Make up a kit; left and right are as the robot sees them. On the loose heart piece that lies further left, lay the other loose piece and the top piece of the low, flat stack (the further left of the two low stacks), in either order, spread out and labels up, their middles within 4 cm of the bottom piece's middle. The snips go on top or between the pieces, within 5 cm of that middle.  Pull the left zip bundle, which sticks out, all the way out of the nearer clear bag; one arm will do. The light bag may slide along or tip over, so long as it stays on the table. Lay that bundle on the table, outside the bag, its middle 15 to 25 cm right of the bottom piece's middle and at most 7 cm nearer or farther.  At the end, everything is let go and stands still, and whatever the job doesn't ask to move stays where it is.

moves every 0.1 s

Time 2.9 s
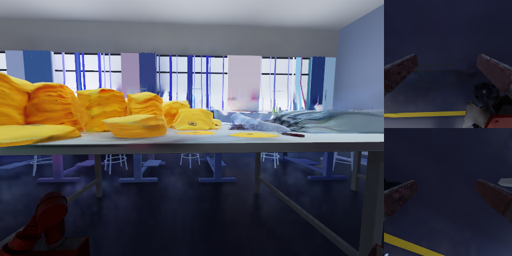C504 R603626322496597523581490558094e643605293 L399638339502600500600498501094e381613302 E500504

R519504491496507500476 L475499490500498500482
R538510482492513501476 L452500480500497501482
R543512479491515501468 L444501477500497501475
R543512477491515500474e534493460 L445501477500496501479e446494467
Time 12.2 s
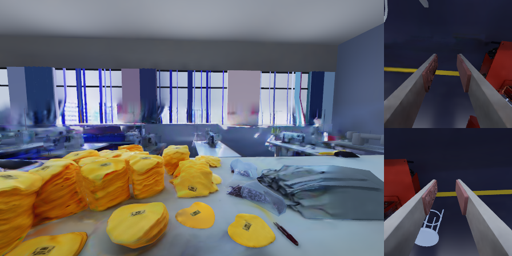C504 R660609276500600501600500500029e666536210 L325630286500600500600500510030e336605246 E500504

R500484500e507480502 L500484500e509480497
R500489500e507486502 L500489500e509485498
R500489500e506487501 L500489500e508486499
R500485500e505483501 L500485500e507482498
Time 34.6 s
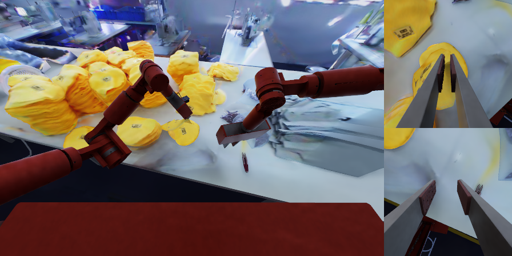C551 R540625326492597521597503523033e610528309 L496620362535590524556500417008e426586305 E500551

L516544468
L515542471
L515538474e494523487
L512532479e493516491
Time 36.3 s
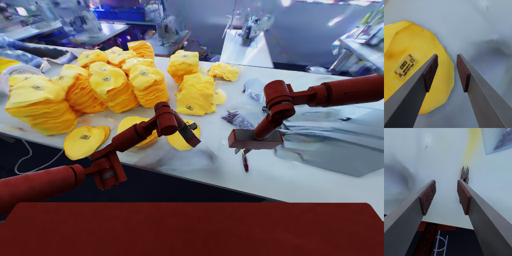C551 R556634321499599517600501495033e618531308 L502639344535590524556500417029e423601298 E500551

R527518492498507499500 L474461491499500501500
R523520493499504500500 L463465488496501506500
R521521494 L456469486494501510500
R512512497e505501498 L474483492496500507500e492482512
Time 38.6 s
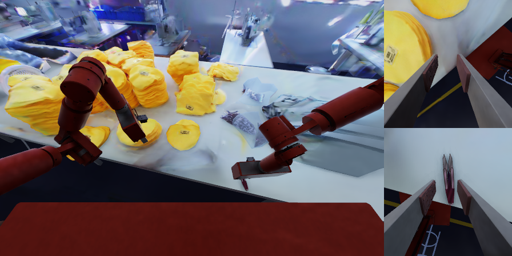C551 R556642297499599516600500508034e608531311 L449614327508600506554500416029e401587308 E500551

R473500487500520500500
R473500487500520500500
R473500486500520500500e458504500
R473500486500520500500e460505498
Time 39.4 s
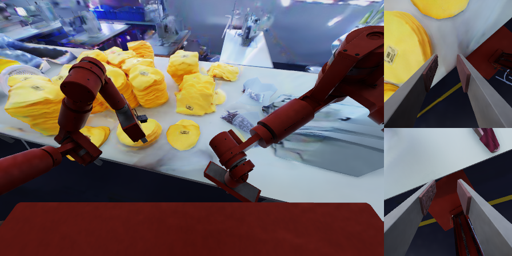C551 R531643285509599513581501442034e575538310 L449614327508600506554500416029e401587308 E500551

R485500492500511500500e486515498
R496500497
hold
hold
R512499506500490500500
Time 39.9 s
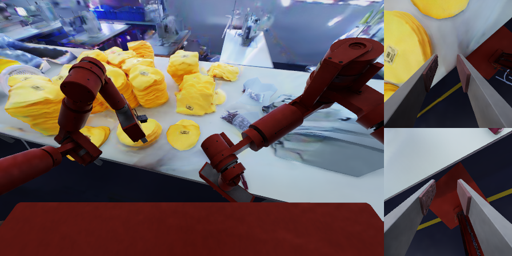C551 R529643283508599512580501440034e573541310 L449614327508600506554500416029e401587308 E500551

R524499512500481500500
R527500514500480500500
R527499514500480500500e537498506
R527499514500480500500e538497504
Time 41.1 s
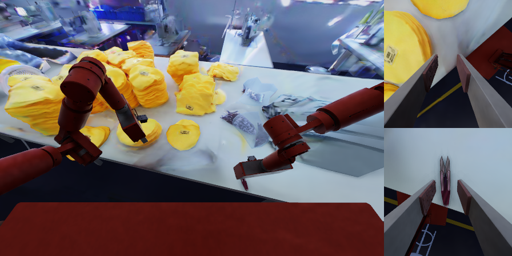C551 R558642298498599515599499515034e612532310 L449614327508600506554500416029e401587308 E500551

hold
hold
R499506499
R498513499
R498515498
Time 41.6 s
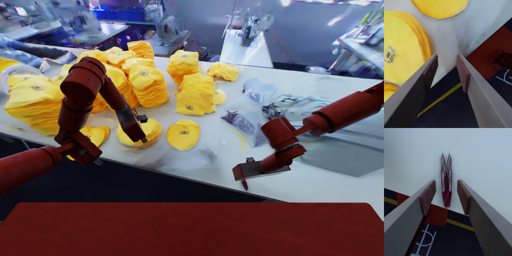C551 R557646298498599515599500515034e611535311 L449614327508600506554500416029e401587308 E500551

R498515498
R499512499
R500508500e493499501
R500504500e494495500
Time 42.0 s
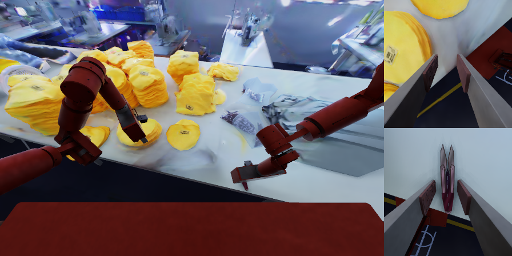C551 R557651297498599515599500515034e608538312 L449614327508600506554500416029e401587308 E500551

hold
R500500500500500501493
R500499500500500501493
R500499500500501500487
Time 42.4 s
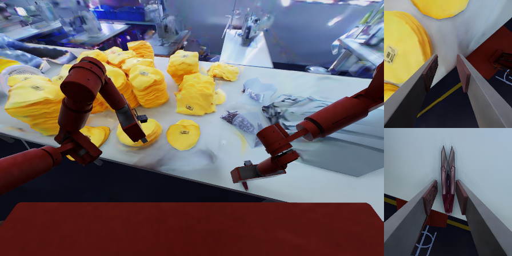C551 R557651297497599515599501515025e608537312 L449614327508600506554500416029e401587308 E500551

R500500500500500500487
R500500500500500500488
R500499500500500500489
R500499500500500500492
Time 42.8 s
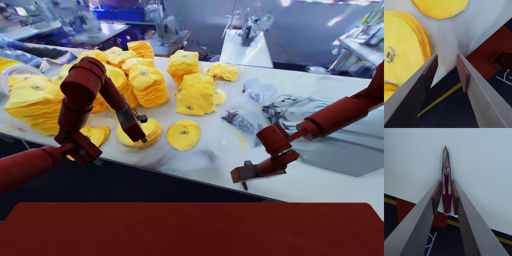C551 R557651297497599515599500515015e608537312 L449614327508600506554500416029e401587308 E500551

R500500500500500500495
R500500500500500500495
hold
hold
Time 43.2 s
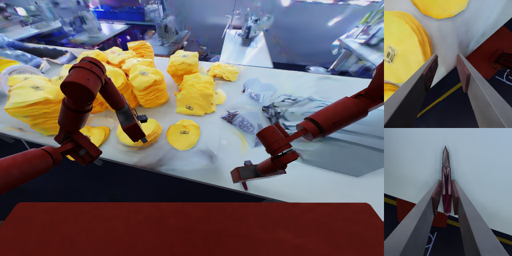C551 R557651297497599515599500515015e608537312 L449614327508600506554500416029e401587308 E500551

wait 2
R499484501
R498469502
R485474519501497500490
R473483536501493500490
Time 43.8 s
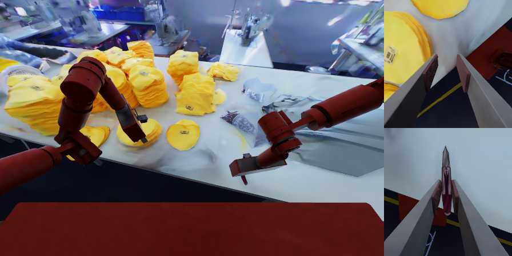C551 R552641303497599515598500519015e608531310 L449614327508600506554500416029e401587308 E500551

R465491544500492500490
R462497547500492500490
R462499547500491500490e477509505
R462499546500491500490
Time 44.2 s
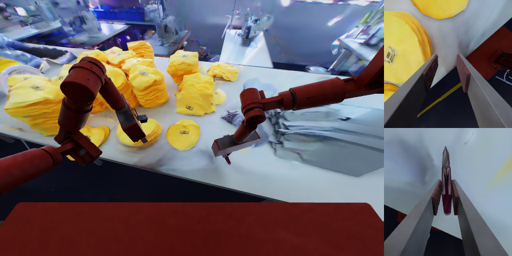C551 R536639324495599516595499532015e600534312 L449614327508600506554500416029e401587308 E500551

R461499546500491500490
R461499547499491500490
R461499546499491500490
R461499546500492501490
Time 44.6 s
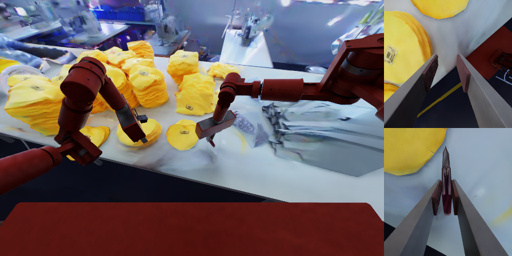C551 R520639346493599515589499546015e586542313 L449614327508600506554500416029e401587308 E500551

R477500524500496501490
R494501502
hold
hold
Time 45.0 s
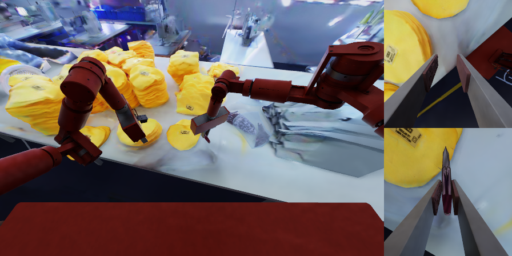C551 R516639349493599515588500548015e580544313 L449614327508600506554500416029e401587308 E500551

B503500506
B507501511
B510501516
B512502518
B512503519
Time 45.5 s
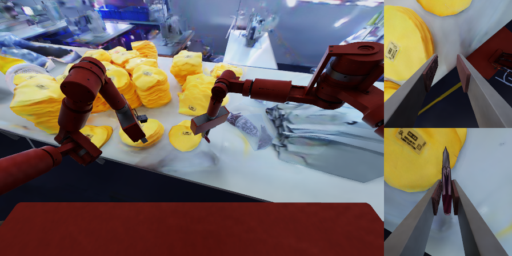C551 R516639349493599515588500548015e581544313 L449614327508600506554500416029e401587308 E500551

B512503519
B513503519
B513503519
B513503519
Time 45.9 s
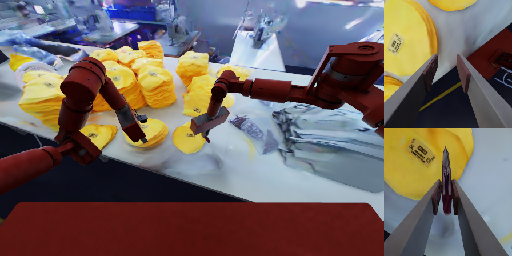C551 R516639349493599515588500548015e581544313 L449614327508600506554500416029e401587308 E500551

B513503518
B512502518
B512502518
B512503519
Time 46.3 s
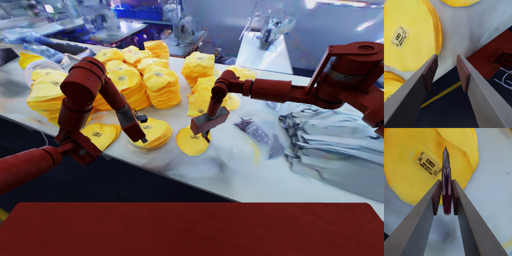C551 R516639349493599515588500548015e581544313 L449614327508600506554500416029e401587308 E500551

B513503519
B513503519
B513503519
B513503519
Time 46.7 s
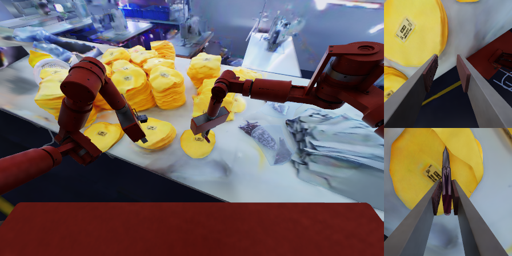C551 R516639349493599515588500548015e581544312 L449614327508600506554500416029e401587308 E500551

B513503519
B509502513
B506501508
hold
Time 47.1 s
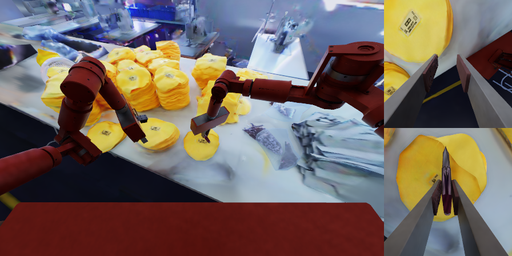C551 R516639349493599515588500548015e581544313 L449614327508600506554500416029e401587308 E500551

hold
hold
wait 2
R499512496
R499525492
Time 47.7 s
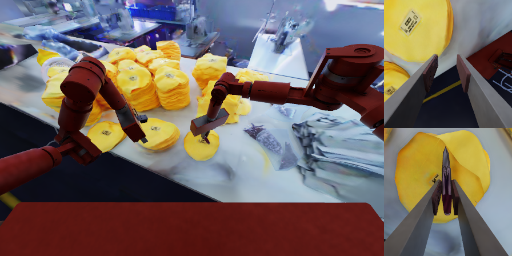C551 R516641349492599514588500547015e581545313 L449614327508600506554500416029e401587308 E500551

R500520494499500499518
R500511498499500499518
R499504500500500500508
hold
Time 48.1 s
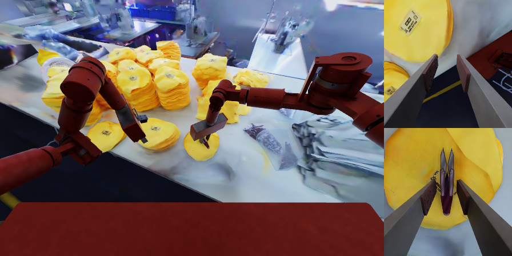C551 R515647347493599513588500547032e580549313 L449614327508600506554500416029e401587308 E500551

hold
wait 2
R501483500
R501467500
R517468504499500500512
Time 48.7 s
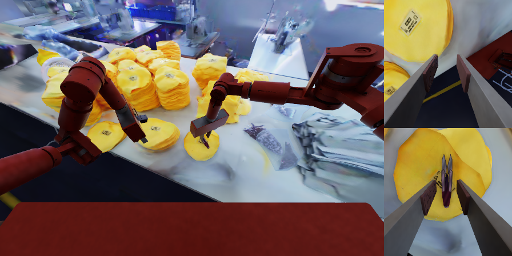C551 R517639347493599513588500548036e582544313 L449614327508600506554500416029e401587308 E500551

R534475508499501499512
R549485512499502499515
R557492513498501499512
R560495513497502499515
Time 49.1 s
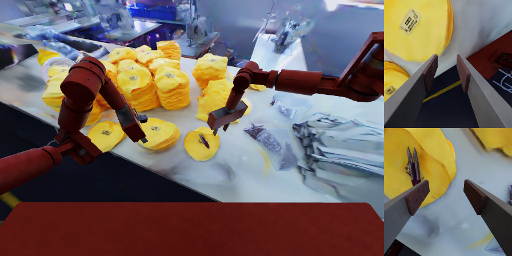C551 R538633351495599511589500546059e599539313 L449614327508600506554500416029e401587308 E500551

R559495512497502499512
R559495512498502499515
R559495513498502499512
R559496513498502499515
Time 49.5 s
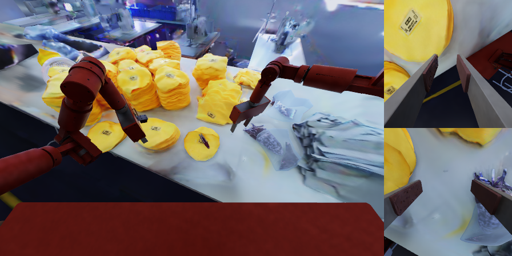C551 R560632356496600507589500545079e614538311 L449614327508600506554500416029e401587308 E500551

R559497512498503499512
R554501511498502499507
R549505510
R546510509
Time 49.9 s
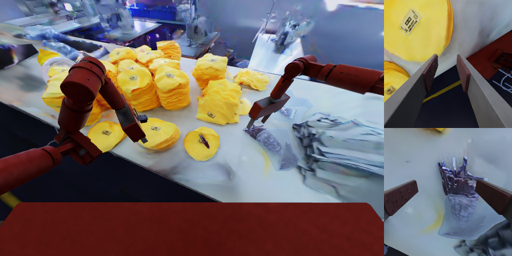C551 R586632362498600505590500543093e627539307 L449614327508600506554500416029e401587308 E500551

R544514509
R525508505
R506502501
hold
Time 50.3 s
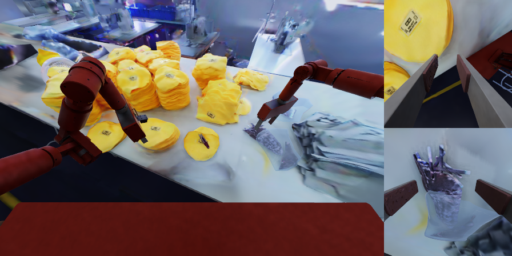C551 R596636363499600505591499542093e631542305 L449614327508600506554500416029e401587308 E500551

hold
hold
R497511498
R494523496500501501500
R497525495
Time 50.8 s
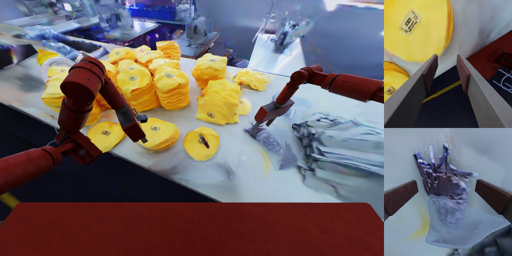C551 R594642363497600505591500542093e632544305 L449614327508600506554500416029e401587308 E500551

R501522496
R503516493
R505510490
R506505488
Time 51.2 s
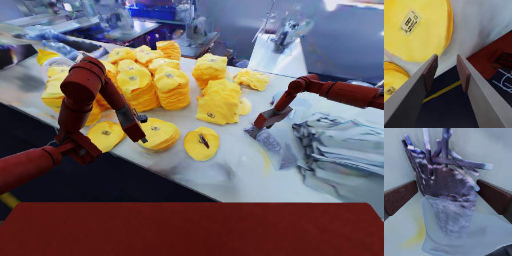C551 R595648360497600505591500542093e633547305 L449614327508600506554500416029e401587308 E500551

R506502487
R504500493500501499495
R502499499500501500495
R500499501500500500493
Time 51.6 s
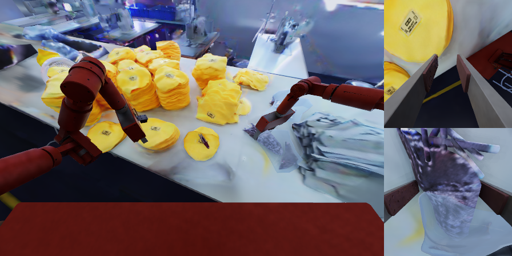C551 R597649356498600505591500541090e636546303 L449614327508600506554500416029e401587308 E500551

R500500500500500500493
R500500500500500500493
R500500500500500500493
R500499500500500500493
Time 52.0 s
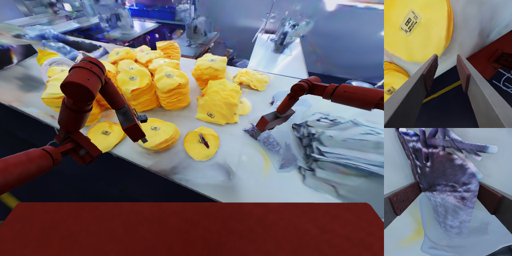C551 R597649357498600505591500541079e636546303 L449614327508600506554500416029e401587308 E500551

R500499500500500500493
R500500500500500500493
R500500500500500500493
R500500500500500500493
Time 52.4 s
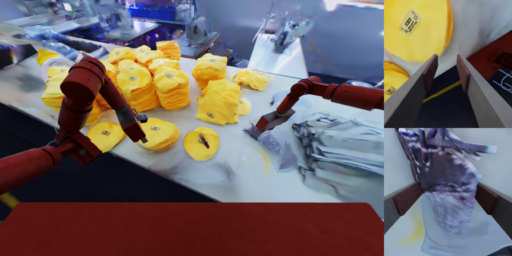C551 R597649357498600505591500541073e636546303 L449614327508600506554500416029e401587308 E500551

R500500500500500500493
R500499500500500500493
R500499500500500500495
R500500500500500500495
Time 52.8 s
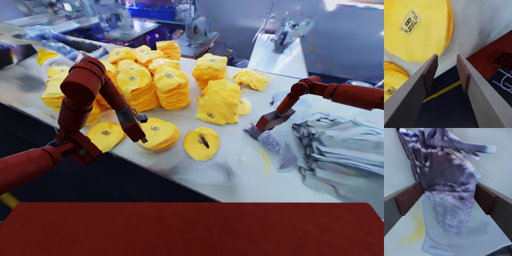C551 R597648357498600505591500541071e636546303 L449614327508600506554500416029e401587308 E500551

R500500500500500500506
hold
hold
hold
R492500508500490500500
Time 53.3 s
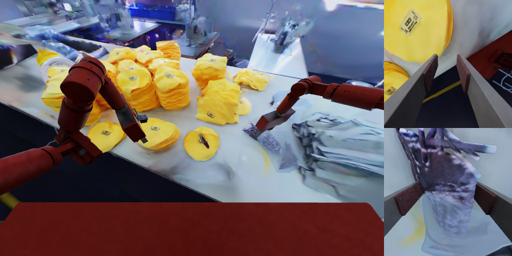C551 R596648358497600505590500544071e635547304 L449614327508600506554500416029e401587308 E500551

R483500515500479499500
R478500515500477500500
R478500513500477500500
R478500509500478500500
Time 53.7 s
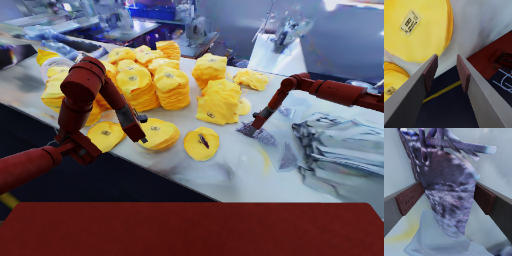C551 R588648364496600504570499572070e626549308 L449614327508600506554500416029e401587308 E500551

R477500507500478500500
R478500504500477500500
R478500501500477500500
R481500497500477500500
